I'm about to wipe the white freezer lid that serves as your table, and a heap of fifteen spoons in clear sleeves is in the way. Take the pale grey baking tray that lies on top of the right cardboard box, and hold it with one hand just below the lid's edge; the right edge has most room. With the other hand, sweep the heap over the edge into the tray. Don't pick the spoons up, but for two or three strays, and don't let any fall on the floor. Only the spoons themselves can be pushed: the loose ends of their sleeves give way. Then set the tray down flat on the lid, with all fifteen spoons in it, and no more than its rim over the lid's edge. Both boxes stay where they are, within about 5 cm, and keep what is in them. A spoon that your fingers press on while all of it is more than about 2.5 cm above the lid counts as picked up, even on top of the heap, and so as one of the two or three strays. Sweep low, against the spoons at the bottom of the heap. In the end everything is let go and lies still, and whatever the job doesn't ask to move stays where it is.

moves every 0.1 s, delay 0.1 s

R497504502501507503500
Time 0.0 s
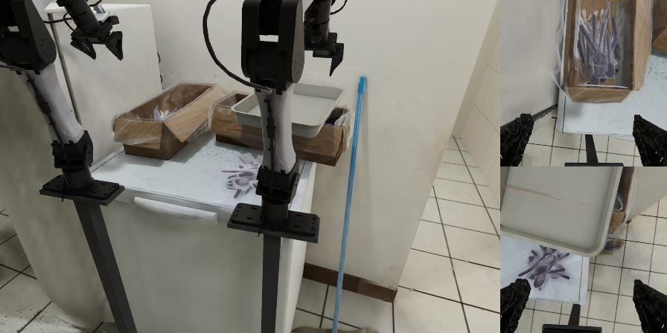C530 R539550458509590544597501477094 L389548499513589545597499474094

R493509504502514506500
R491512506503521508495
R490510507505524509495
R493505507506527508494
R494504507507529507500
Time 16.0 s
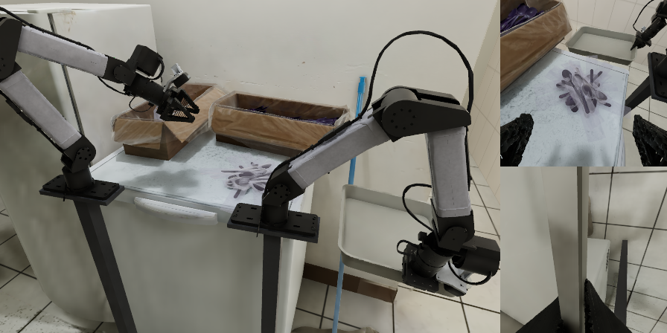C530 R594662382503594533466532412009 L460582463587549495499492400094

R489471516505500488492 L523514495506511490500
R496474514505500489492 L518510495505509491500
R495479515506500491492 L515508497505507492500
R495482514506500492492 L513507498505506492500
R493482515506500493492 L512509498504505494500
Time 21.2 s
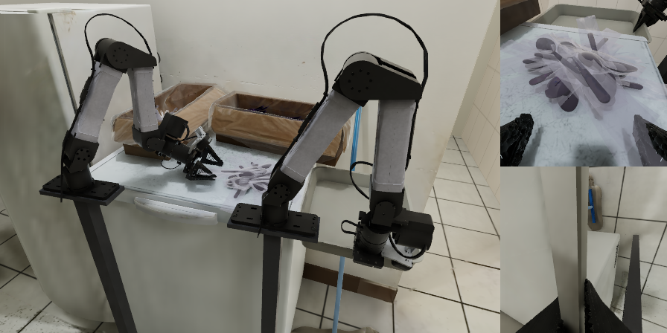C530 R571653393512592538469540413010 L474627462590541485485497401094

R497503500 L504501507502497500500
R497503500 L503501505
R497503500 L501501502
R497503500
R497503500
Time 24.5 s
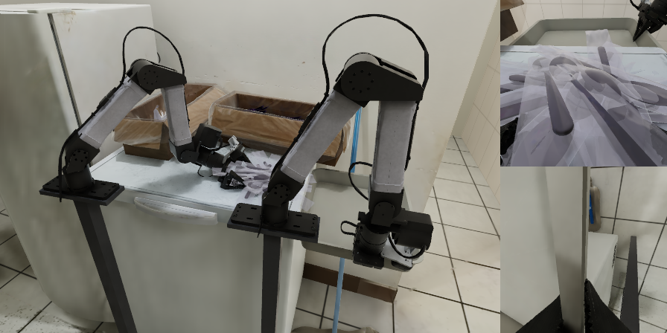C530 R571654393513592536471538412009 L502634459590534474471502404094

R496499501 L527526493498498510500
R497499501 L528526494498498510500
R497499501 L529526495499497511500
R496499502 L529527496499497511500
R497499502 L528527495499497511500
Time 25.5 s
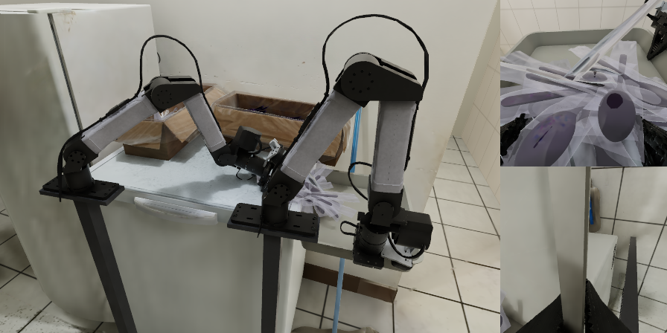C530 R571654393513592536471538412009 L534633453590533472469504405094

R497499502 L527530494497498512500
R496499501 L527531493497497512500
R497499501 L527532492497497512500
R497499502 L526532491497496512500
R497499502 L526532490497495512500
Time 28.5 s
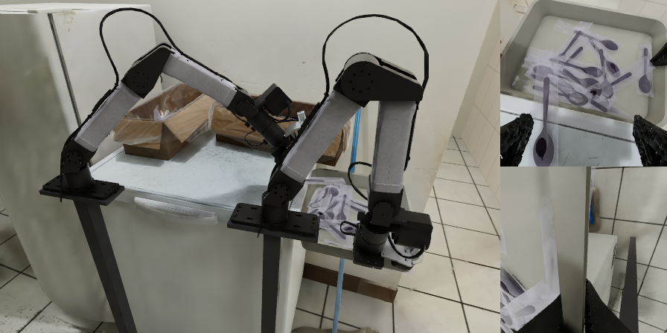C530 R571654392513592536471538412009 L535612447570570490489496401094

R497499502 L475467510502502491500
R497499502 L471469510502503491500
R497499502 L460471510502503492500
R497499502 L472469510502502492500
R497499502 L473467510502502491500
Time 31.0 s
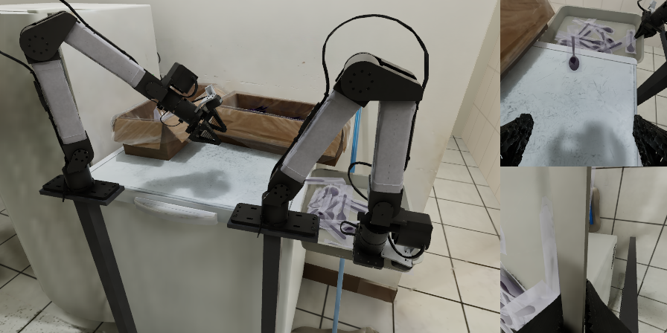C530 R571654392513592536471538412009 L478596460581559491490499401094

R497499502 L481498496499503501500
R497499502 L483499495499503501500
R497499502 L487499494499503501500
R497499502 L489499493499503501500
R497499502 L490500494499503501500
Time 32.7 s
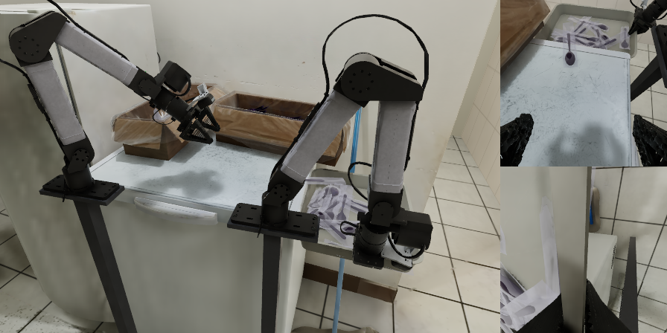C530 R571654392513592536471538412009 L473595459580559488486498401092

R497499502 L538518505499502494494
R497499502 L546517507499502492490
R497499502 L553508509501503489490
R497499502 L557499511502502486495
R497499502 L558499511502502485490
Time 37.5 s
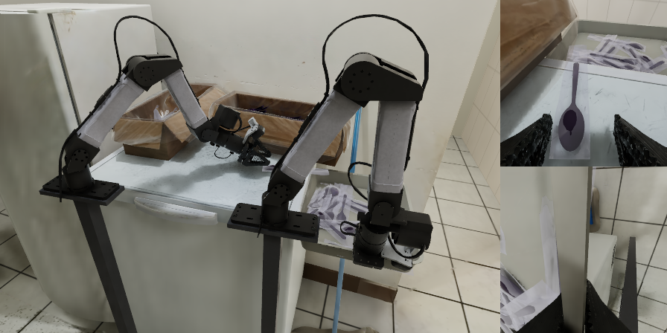C530 R571654392513593536471538412009 L515626478591541488488499401059

R497499502 L491502502
R497499502 L491505501
R497499502 L491508501
R497499502 L491511501
R497499502 L491513500
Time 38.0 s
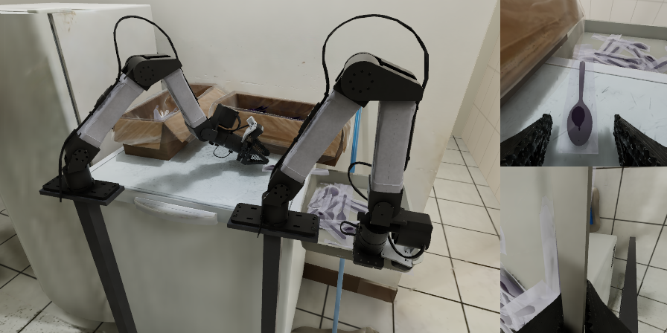C530 R571654392513593536471538412009 L514626480591541490489499401059

R497499502 L491515500
R497499502 L493511499500503500500
R497499502 L494506498500503499500
R497499502 L496502498501503499500
R497499502 L496501497500503499500
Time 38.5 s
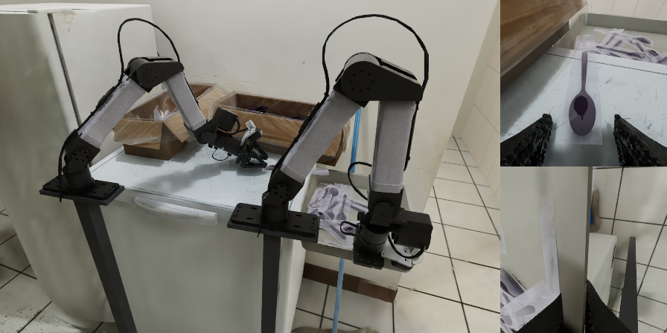C530 R571654392513593536471538412009 L513629481590542490490498401059

R497499502 L495502497500503499500
R497499502 L495502497500503499500
R497499502 L495502497500503500500
R497499502 L495504497
R497499502 L496504497
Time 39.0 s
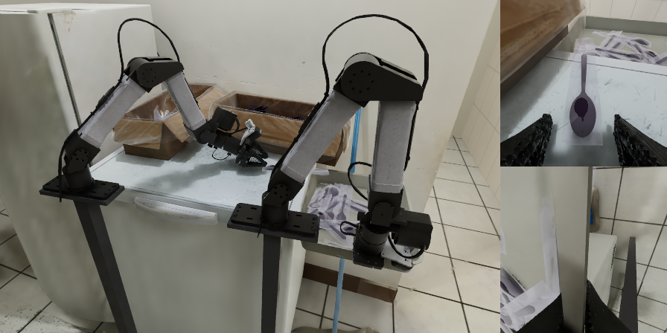C530 R571654392513593536471538412009 L512629481591541489488499401059

R497499502 L497504497
R497499502 L498503498
R497499502 L499502499
R497499502
R497499502
R497499502 L505512499
R497499502 L511523498
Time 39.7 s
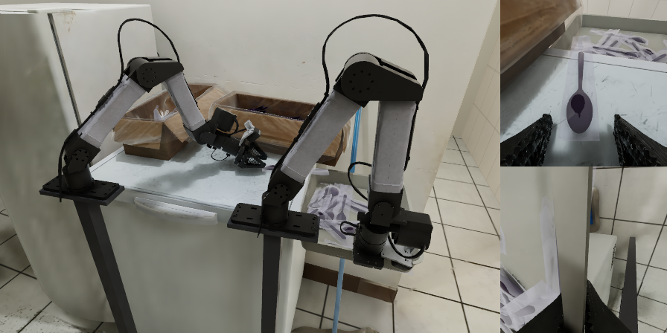C530 R571654392513593536471538412009 L512629480590541487487498401059

R497499502 L517531498
R497499502 L523528500
R497499502 L527526497
R497499502 L528528493498498504500
R497499502 L530528489497497507500
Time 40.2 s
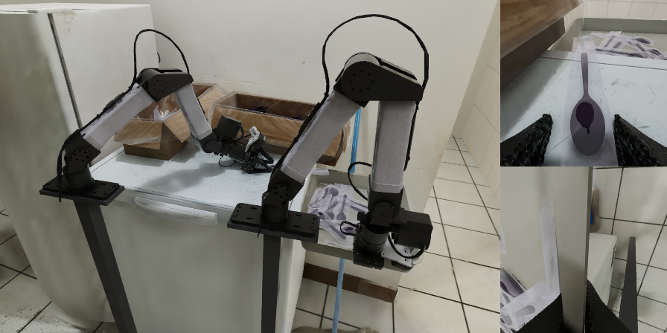C530 R571654392513593536472538412009 L519634481592535486484501401059

R497499502 L531529487497497509500
R497499502 L530531483497498510500
R497499502 L529531480497498511500
R497499502 L527532477497499511500
R497499502 L526532476497499512500
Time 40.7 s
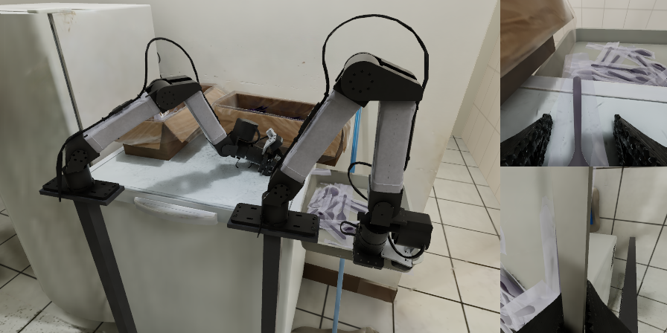C530 R571654392513593536472538412009 L534634476593532483481502402059

R497499502 L527532475498499512500
R497499502 L526532476498499512500
R497499502 L526532475498499511500
R497499502 L525532475498499511500
R497499502 L524531474499497511500
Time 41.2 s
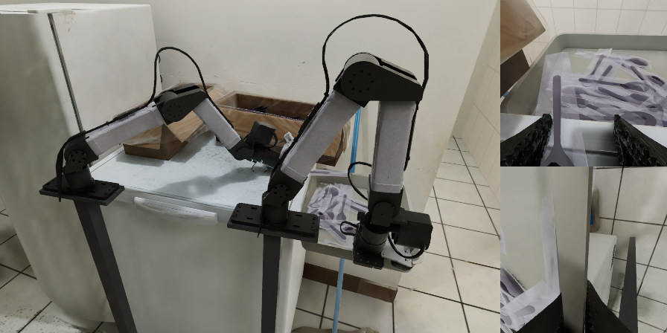C530 R571654392513593536472538412009 L547634468592533479477501403059

R497499502 L523531472499496511500
R497499502 L522530471499494511500
R497499502 L522529470498493510500
R497499502 L522528471498491510500
R497499502 L522528472499491510500
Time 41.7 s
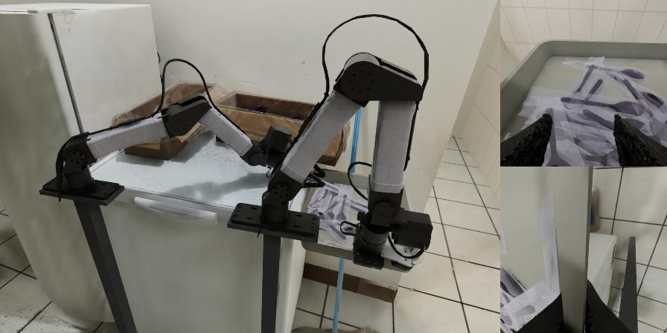C530 R571654392513593536472538412009 L559634457592533478477501403059

R497499502 L522527473499490510500
R497499502 L522526474499490510500
R497499502 L519511480498491509500
R497499502 L516494487498491508500
R497499502 L507475496499492510500
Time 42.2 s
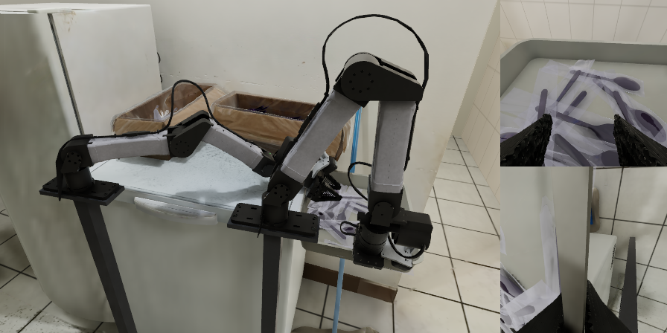C530 R571654392513593536472538412009 L568638444591537482480501402059

R497499502 L501460500500493511500
R497499502 L489456504502493517500
R497499502 L483440504503494520500
R497499502 L478423504505495518500
R497499502 L485430504505496511500
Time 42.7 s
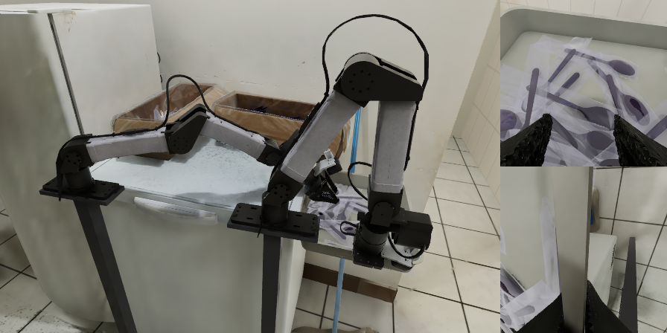C530 R571654392513593536472538412009 L564636442581557484484495401059

R497499502 L479439504505497512500
R497499502 L468446508504497509500
R497499502 L455445512504497508500
R497499502 L453437514504497502500
R497499502 L477431516505497494500
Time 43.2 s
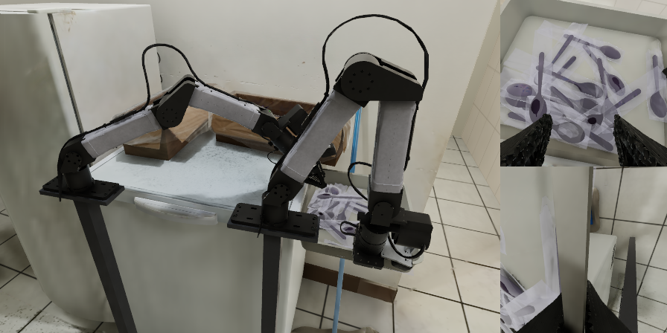C530 R571654392513593536472538412009 L550624442568571485485493401059

R497499502 L484433517505497489500
R497499502 L483444514504498489500
R497499502 L469457511503499492506
R497499502 L468454512503499490506
R497499502 L469448512503500487500
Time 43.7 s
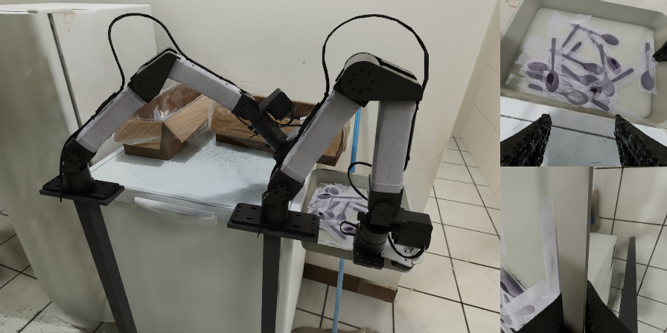C530 R571654392513593536472538412009 L536616447567573487487494401062

R497499502 L484447509504500486500
R497499502 L485448508504500485506
R497499502 L481453507504501486506
R497499502 L469459507503501488500
R497499502 L480458508503500489500
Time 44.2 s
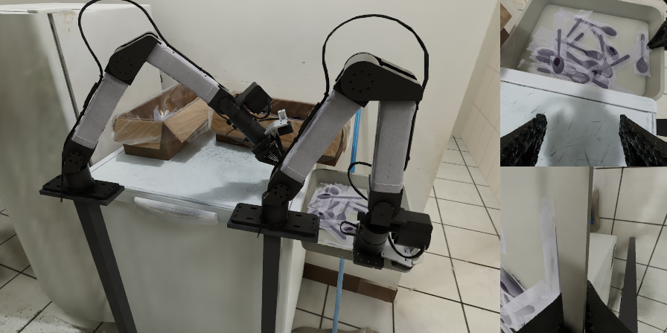C530 R571654392513593536472538412009 L521612450569571488487495401069

R497499502 L481456509503500488507
R497499502 L479457507503501487507
R497499502 L467461507503501489500
R497499502 L478462507503501489500
R497499502 L479461507503501489507
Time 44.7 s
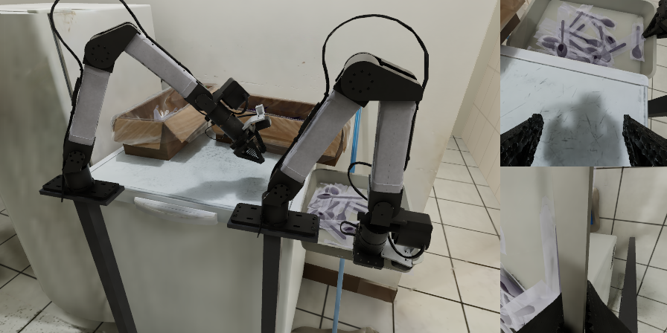C530 R571654392513593536472538412009 L507609452571569488488494401076

R497499502 L477463506503501489507
R497499502 L466467506503501490500
R497499502 L476467506503501490500
R497499502 L477466506504501490506
R497499502 L474468505504502490506
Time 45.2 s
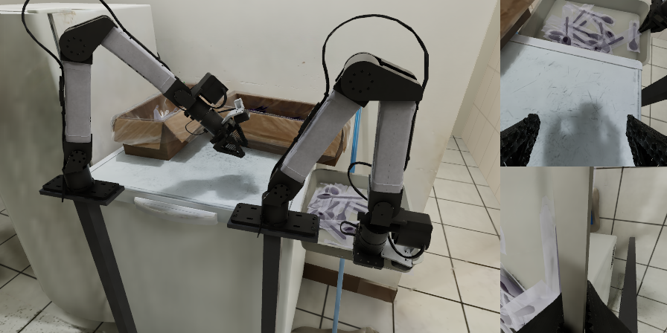C530 R571654392513593536472538412009 L494605455574566488489495401083

R497499502 L467471505503502491500
R497499502 L475471506503501491500
R497499502 L480473504503502492507
R497499502 L482476501503502493507
R497499502 L481479500503502494500
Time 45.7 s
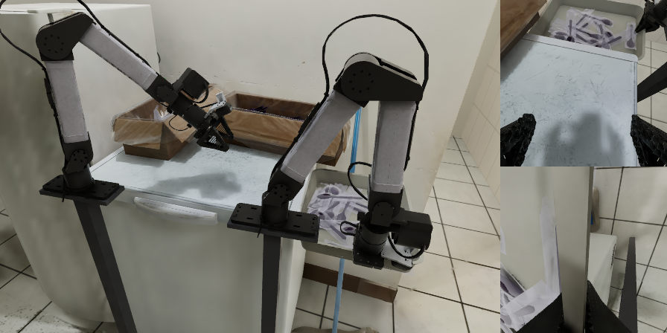C530 R571654392513593536472538412009 L483601458577563488489496401091

R497499502 L483480500502502495500
R497499502 L486482500502502495500
R497499502 L487484499501502497500
R497499502 L488487498
R497499502 L489486497
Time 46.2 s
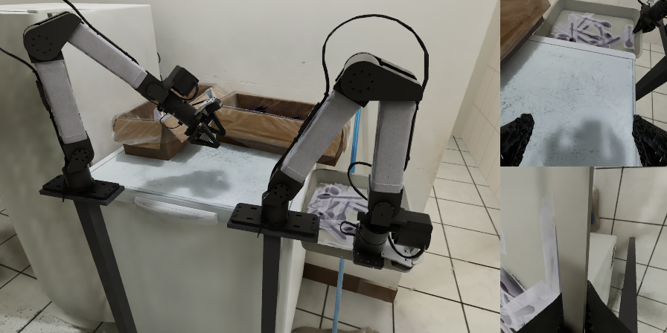C530 R571654392513593536472538412009 L477599459579560489488497401093

R497499502 L488487497
R497499502 L487488497
R497499502 L490488497
R497499502 L493489496
R497499502 L495489496
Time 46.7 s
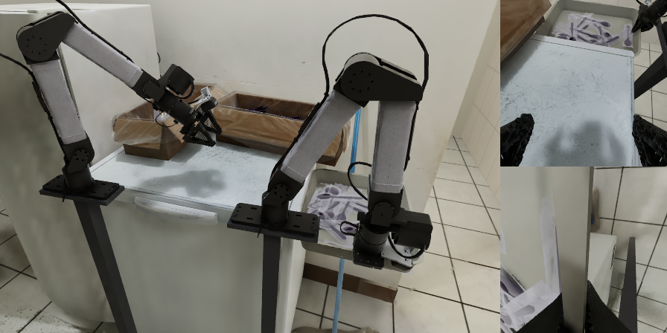C530 R571654392513593536472538412009 L474598460579560488487497401093

R497499502 L496489496
R497499502 L496489496
R497499502 L496489497
R497499502 L497490497
R497499502 L498495498
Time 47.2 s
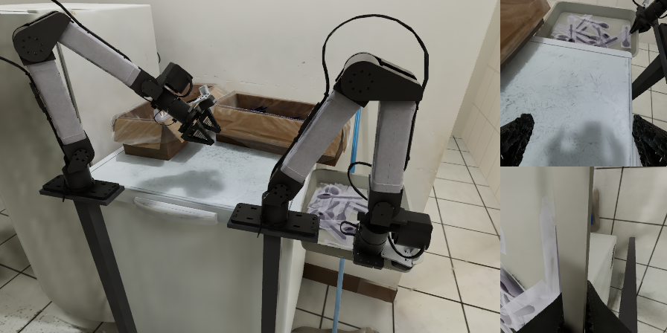C530 R571654392513593536472538412009 L473596459580559488487498401093

R497499502
R497499502
R497499502
R497499502
R497499502
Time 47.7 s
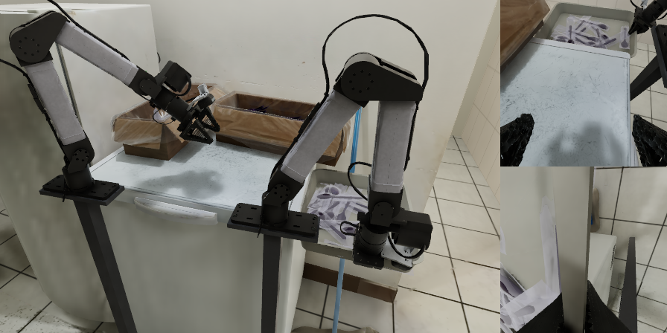C530 R571654392513593535472538412009 L473595459580559488487498401093

R497499502
R510499497 L489491504500497501500
R523499492 L477483507500495504500
R534499488 L467475508500493505500
R547498484 L464473508500493507500
R557496481502503496492 L464474508500494509500
R562495479501505495492 L465474509500494510500
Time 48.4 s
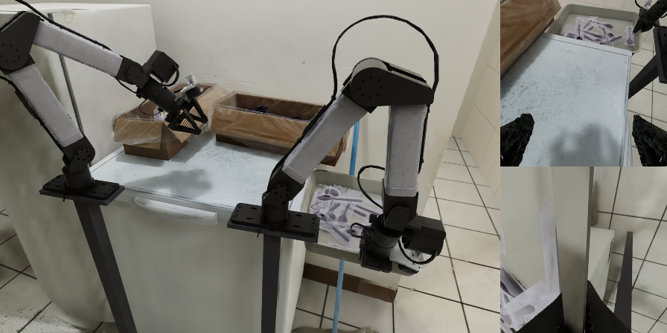C530 R574655390505593536474536411009 L463588461578562494494497400093

R565495478501508495492 L463474509500494510500
R566494476501509495492 L461474508499493510500
R565494476501510495492 L461474507499493511500
R564493475501510495492 L461474506499493511500
R562493475501510496492 L460475506499494511500
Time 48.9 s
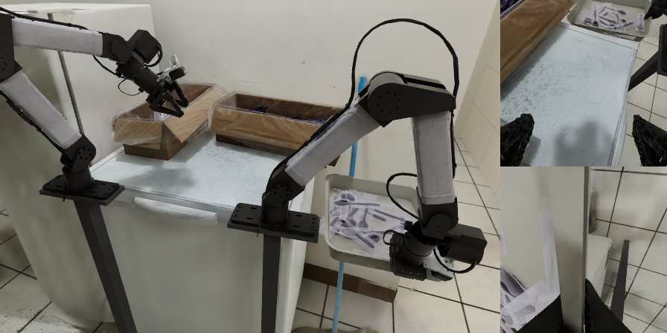C530 R591655385505593536476536410009 L449577466573568501504497400093

R562493475502510496492 L459476506499494511500
R557486476501510496492 L458476505499494512500
R552479477501510495492 L459475503499494512500
R547474479501510496492 L459476503499494512500
R542458482502510496492 L452473505498493513500
